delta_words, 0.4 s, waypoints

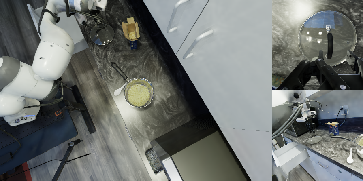R -236 793 593, -1 100 0, -51 0 86, 50. Camera 897, 0 98 21, 100 0 0

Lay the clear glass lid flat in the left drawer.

R left 2 down 46 near 4 ccw 2
